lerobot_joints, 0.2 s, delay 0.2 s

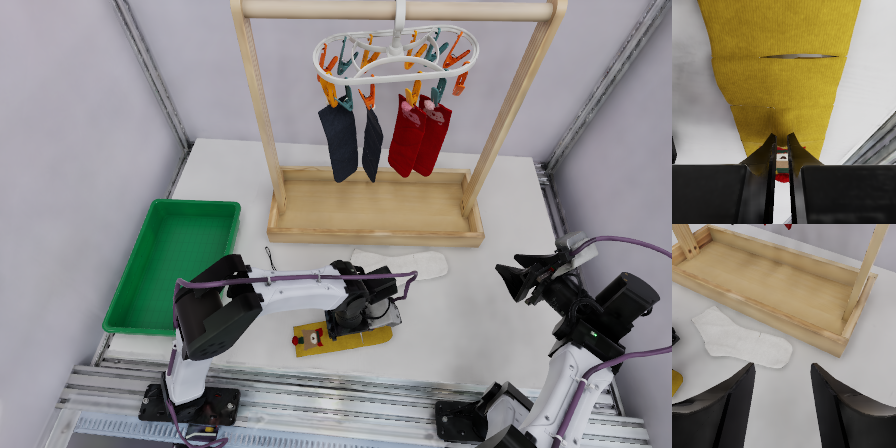R joints -42 48 32 -12 -71 -25, 260 -331 230, 85 51 -14, 51 -86 -1, 43. L joints -61 116 77 -49 2 16, 171 13 20, -1 -5 -100, -97 -23 2, 4. Camera -107 -13 889, 56 4 -83, 6 -100 -1
{"right_j1.pos": -42.1, "right_j2.pos": 48.0, "right_j3.pos": 32.3, "right_j4.pos": -12.0, "right_j5.pos": -70.9, "right_j6.pos": -25.4, "right_grip.pos": 50, "left_j1.pos": -60.8, "left_j2.pos": 116.2, "left_j3.pos": 76.5, "left_j4.pos": -48.7, "left_j5.pos": 1.7, "left_j6.pos": 15.9, "left_grip.pos": 4}

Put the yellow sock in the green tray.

{"right_j1.pos": -42.1, "right_j2.pos": 48.0, "right_j3.pos": 32.3, "right_j4.pos": -12.0, "right_j5.pos": -70.9, "right_j6.pos": -25.4, "right_grip.pos": 50, "left_j1.pos": -59.0, "left_j2.pos": 103.1, "left_j3.pos": 84.4, "left_j4.pos": -62.4, "left_j5.pos": 4.1, "left_j6.pos": 16.8, "left_grip.pos": 0}
